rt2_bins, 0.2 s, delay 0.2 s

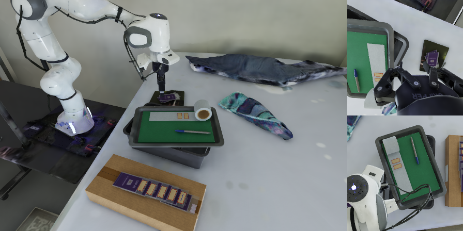R 477 111 170, -1 -1 -100, -40 91 -1, 70. Camera 805 -671 714, -25 73 -64, 95 32 0

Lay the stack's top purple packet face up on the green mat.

0 126 141 120 128 129 130 54
